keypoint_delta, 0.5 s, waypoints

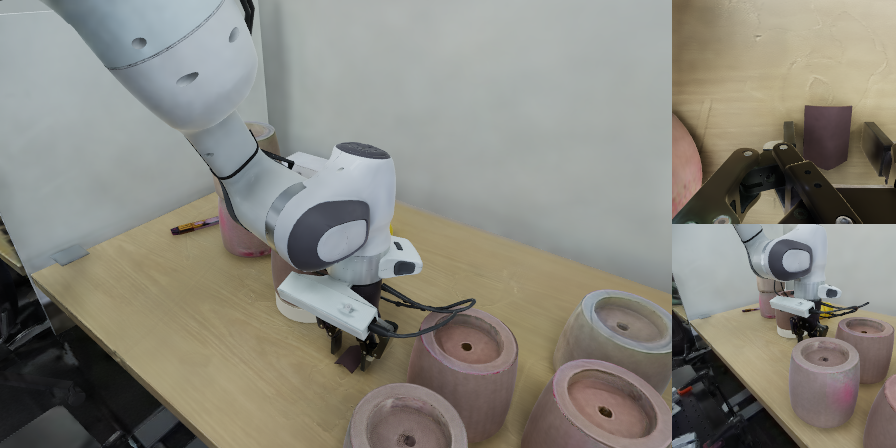R 23 544 483, -4 100 -5, -81 0 59, 52. Camera 556, 0 52 85, 100 0 0

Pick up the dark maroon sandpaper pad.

R501506500486499510512499491
